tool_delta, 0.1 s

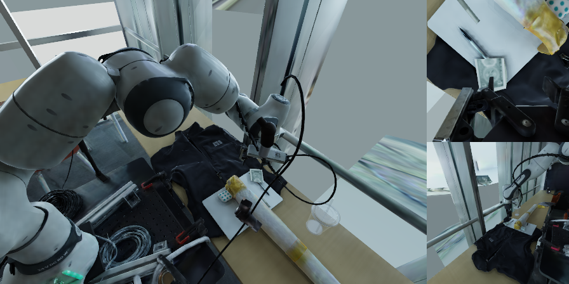R 171 689 565, -15 99 -3, -98 -14 17, 75. Camera 804, 0 69 72, 100 0 0

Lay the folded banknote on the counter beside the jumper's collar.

R495476508501503494501
